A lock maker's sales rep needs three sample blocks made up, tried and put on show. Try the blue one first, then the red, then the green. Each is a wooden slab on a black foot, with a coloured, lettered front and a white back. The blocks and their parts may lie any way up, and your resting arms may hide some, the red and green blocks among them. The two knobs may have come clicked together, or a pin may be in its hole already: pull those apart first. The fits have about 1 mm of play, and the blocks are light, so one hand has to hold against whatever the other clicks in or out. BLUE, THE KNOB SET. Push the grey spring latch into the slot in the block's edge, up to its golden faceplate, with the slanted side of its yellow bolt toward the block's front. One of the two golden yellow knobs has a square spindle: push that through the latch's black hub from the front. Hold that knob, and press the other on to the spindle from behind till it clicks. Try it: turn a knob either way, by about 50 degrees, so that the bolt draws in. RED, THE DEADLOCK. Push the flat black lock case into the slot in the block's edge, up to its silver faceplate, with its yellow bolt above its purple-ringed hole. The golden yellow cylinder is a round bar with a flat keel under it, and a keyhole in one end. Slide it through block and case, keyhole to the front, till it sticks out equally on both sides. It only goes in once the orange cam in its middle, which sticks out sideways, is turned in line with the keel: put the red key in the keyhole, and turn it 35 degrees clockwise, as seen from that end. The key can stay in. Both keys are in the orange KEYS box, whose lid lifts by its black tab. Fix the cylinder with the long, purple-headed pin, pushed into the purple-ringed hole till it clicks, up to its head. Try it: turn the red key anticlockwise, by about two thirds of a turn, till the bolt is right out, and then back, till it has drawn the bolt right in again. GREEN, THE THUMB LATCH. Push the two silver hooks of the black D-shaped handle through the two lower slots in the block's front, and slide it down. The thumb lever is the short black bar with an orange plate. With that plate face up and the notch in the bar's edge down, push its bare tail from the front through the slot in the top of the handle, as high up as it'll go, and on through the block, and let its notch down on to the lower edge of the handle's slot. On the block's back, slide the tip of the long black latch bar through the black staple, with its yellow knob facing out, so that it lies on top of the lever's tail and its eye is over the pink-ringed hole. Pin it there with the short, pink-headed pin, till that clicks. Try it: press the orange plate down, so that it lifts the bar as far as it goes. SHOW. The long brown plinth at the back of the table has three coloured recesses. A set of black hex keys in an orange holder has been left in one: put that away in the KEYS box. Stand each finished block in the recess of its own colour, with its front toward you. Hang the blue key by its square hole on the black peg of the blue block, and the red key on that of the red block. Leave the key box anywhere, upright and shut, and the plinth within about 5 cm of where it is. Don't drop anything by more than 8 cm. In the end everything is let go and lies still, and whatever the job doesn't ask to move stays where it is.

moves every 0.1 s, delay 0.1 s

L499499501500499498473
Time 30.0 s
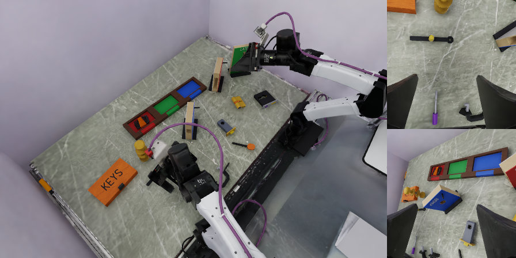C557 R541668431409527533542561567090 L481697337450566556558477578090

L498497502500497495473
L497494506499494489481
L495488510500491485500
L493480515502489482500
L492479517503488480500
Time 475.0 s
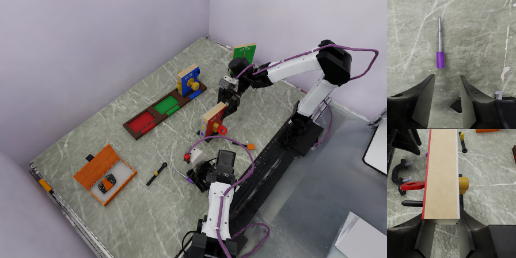C557 R527699391435525429426500567030 L503721337444569547561496579038

R547513477500493493490 L495504493498499503500
R546514477499493493490 L498501497
R543515478499493493490
R536515480498494493490
R532514482498494494490
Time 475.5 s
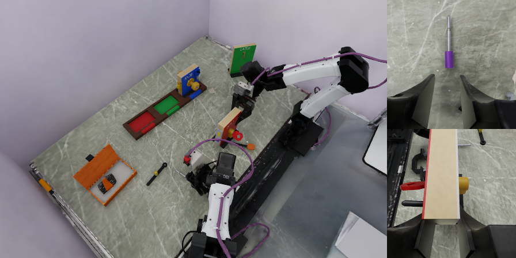C557 R541700385438529427424500564030 L501723335441568544560500580038

R528513484497495494490
R525512486497495494490
R523511486497496494490
R520510487497496495490
R518510488497496495490
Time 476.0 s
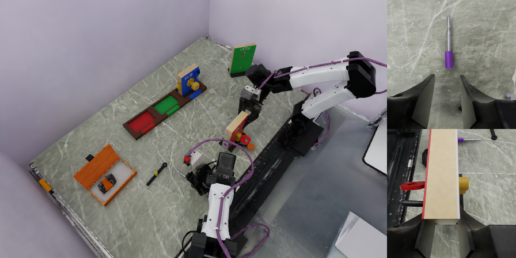C557 R547702382440531426422500563030 L501723335441568544560500580038

R518510489497496495490
R517510489497496494490
R518511489496496494490
R516510489496496494490
R514509490496496495490
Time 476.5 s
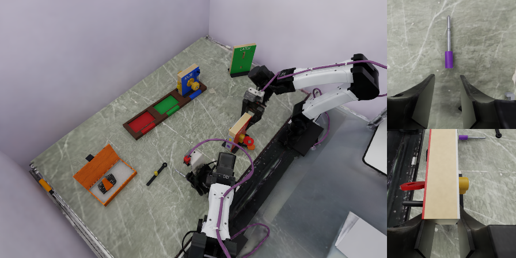C557 R550702381441532426422500562030 L501723335441568544560500580038

R512508491496496495490
R511507491496496495490
R511507491496496495490
R510507491496496495490
R509506492496497496490
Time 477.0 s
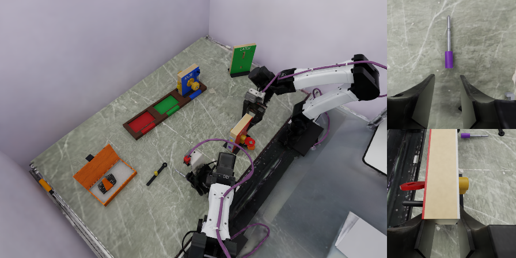C557 R551703381442533425421501562030 L501723335441568544560500580038

R507505493496497497490
R505502495496498498490
R503499496497498499490
R501498497497498500490
R501498498
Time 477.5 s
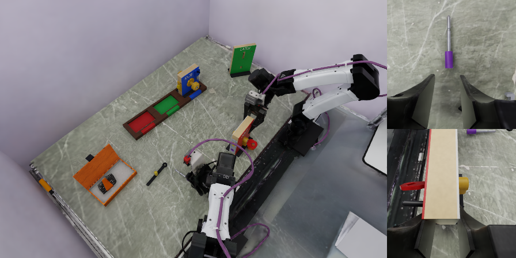C557 R553705379444533424420504560030 L501723335441568544560500580038

R500498499
R500498500
R499498500
R499498501
R499499501
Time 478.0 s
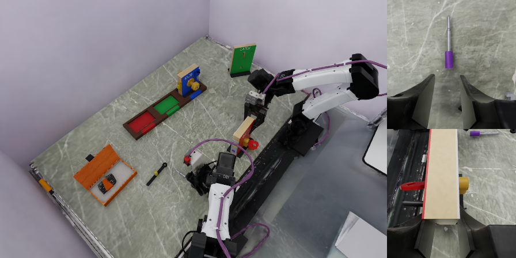C557 R554705378446532422419506559030 L501723335441568544560500580038

R499499501
R499499501
R499499501
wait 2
L498502502500500500492
L495505503500499500492
L492511506500499500494
L490516506
L490519504497501501500
L492518504497502501500
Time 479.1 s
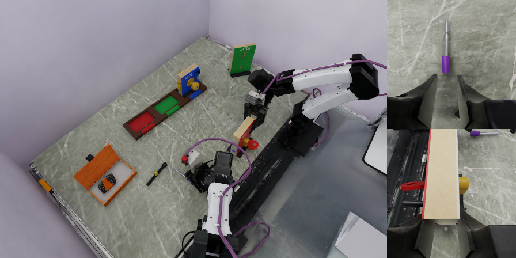C557 R554705378446532422419506559030 L500724337441568544559498581031

L493514505
L493513504
L494513502
L494512501
L494512501
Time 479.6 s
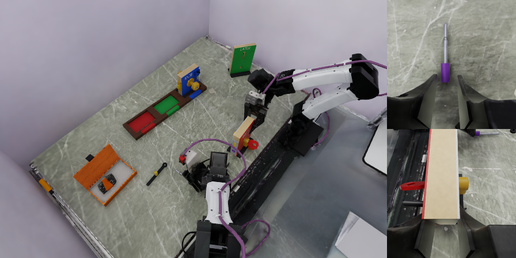C557 R554705378446532422419506559030 L498728339442568544559498581031

L495511500
L495510499
L497508498
L497507496
L497507495497501500500
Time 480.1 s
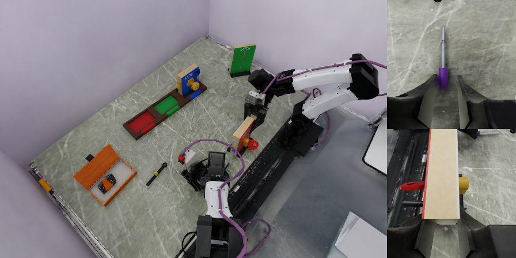C557 R554705378446532422419506559030 L497729340442568545559497580031

L497507495497501500500
L497507494496501501500
L498506495497501501500
L499504497
L499502499
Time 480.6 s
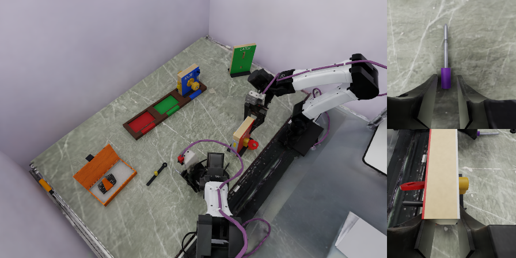C557 R554705378446532422419506559030 L496731339442569544560499580031

hold
hold
L500500500500499500470
L500499500500499500470
L500499500500499500481
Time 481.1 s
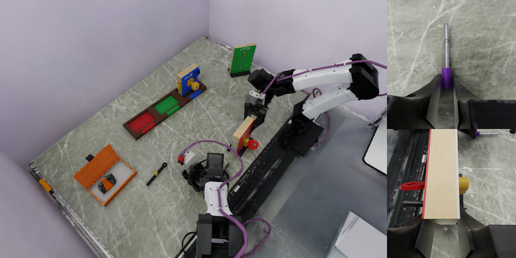C557 R554705378446532422419506559030 L496731339442569544561500580016

L500499500500499500488
L500499500500499500488
L500499500500500500488
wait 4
L500496500
R500500502 L500493500
L501483502499501499490
L503473505499503498490
L508466514497508494490
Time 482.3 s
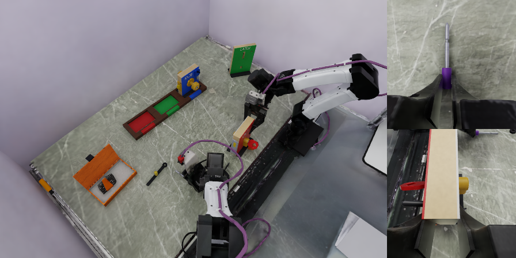C557 R554705378445532422419506559030 L496730338442570543561502579013

L512465520494512491490
L515470521490518488490
L518476522488522486490
R501502499 L520479521488526485490
R501501499 L522478522490528485490
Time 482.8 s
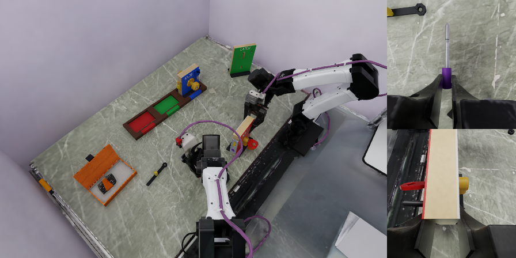C557 R553704379445532423419504559030 L499717347456578545570498572014

L523474524493530484490
L522470525496530484490
L520467525498531484490
L520465524500531484490
L519465523503531484490
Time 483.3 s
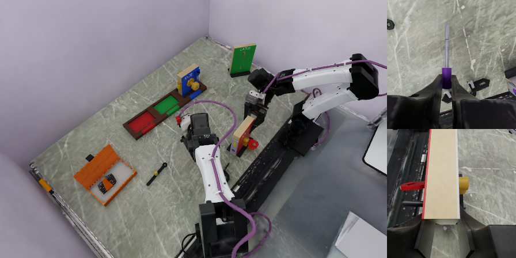C557 R553705379445532423419505559030 L504707357484587547586489550014

L518464522505531484490
L518475514504531485490
L517485507502532485490
L519503495499532485490
L519514487497532484490
